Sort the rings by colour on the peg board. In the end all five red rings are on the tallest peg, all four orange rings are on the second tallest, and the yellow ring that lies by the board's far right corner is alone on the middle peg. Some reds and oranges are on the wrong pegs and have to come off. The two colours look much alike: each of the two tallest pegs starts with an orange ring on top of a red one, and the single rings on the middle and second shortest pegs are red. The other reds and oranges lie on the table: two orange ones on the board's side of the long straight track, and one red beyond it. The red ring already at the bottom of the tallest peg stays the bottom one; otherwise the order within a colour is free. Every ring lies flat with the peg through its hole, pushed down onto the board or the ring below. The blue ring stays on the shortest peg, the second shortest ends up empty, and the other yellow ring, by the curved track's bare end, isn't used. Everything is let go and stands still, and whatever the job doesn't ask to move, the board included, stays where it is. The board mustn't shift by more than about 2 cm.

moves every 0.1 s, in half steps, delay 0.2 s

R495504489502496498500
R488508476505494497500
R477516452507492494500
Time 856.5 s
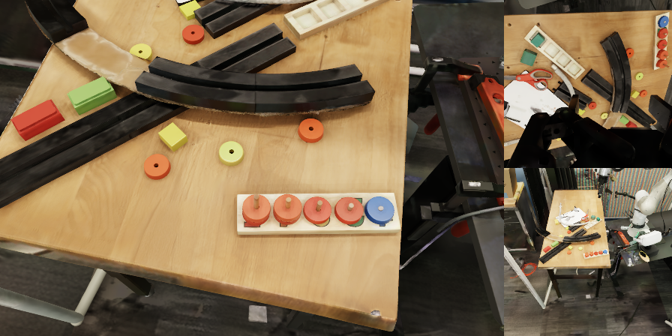C563 R543554385479596480478476406082e667481349

R466522432509490494500
R467522438507494496500
R464524432505496497500
R463526428505498497500
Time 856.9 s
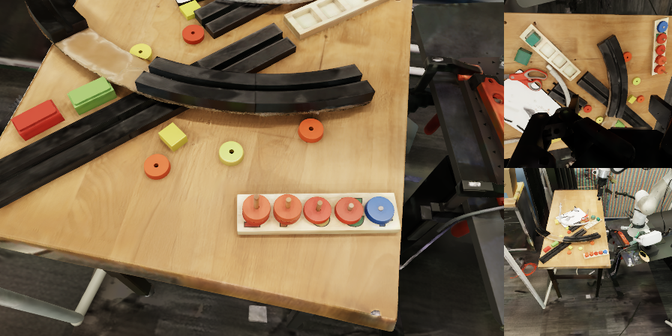C563 R541556379483597482482479404082e665480349

R459528421503498497500
R467520436
R464522434502498498500
R462524433502498498500
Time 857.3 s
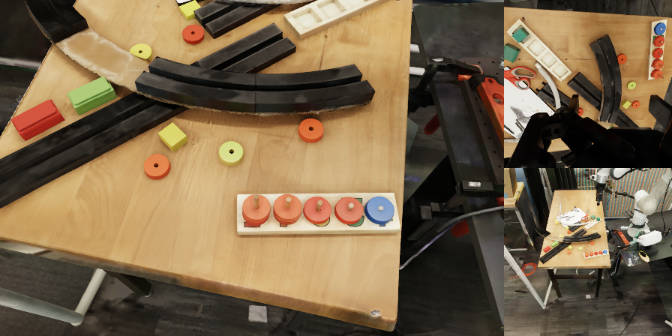C563 R536560369485598485485483403082e662479350

R457528422503498497500
R465524436
R464526432503498497500
R464528430
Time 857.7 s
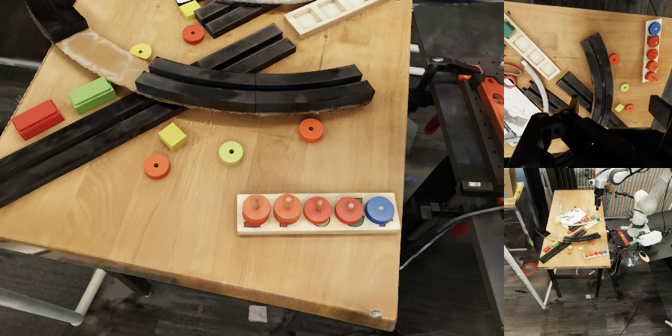C563 R531564359487598486488485402082e657477350

R457530422502498498500
R465524436
R462526433502498498500
R460526431502498498500
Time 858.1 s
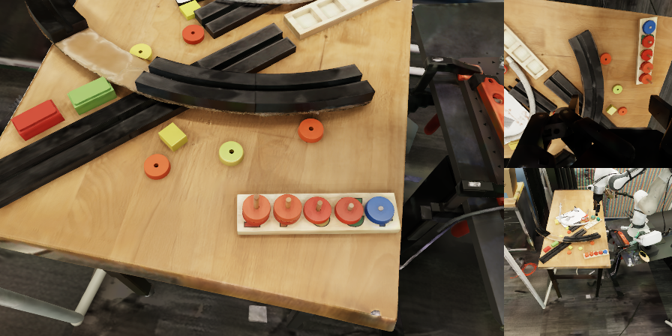C563 R527569349489599488490487401082e652475350

R453528420503498497500
R461522435
R458526432501500496500
R455528430501498496500
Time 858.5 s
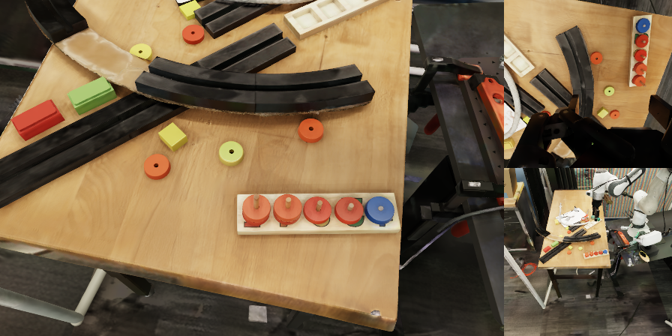C563 R523573340490599490493489401082e645473349

R452534423503498495500
R459526436
R458532434501498496500
R456536432503498495500
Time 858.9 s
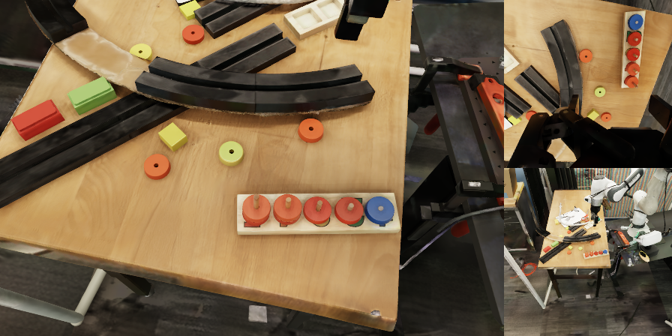C563 R519578330492599492495492400082e636472348

R452540425
R460532440503500497500
R460538440503498497500
R458542440505496497500
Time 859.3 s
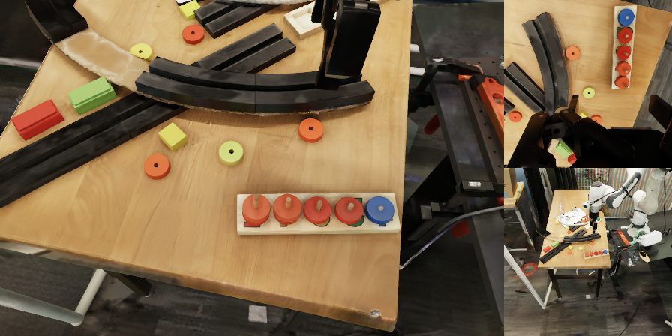C563 R514583320494600493497493400082e627471345

R458542444507496496500
R459546446507496496500
R462544451507496496500
R464538459507496496500
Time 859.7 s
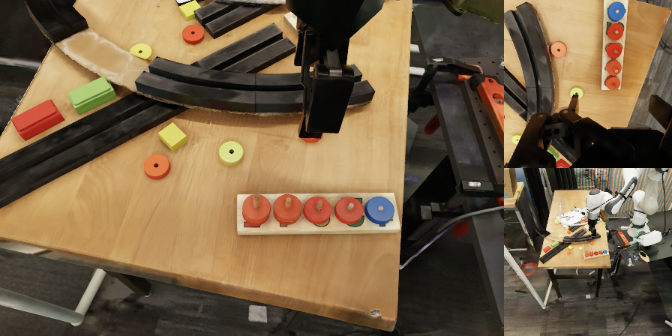C563 R511590312497600494500494400082e617472343

R471528470506498499500
R472522476506498499500
R477518481506498499500
R480514484506498499500
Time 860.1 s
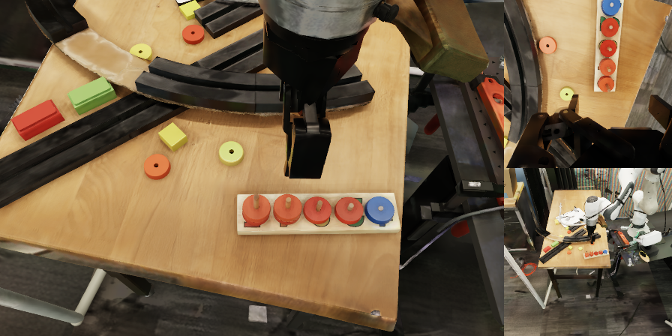C563 R508596306499600497503497400082e609474341

R482514484506498499500
R484512485
R485512487
R485512487
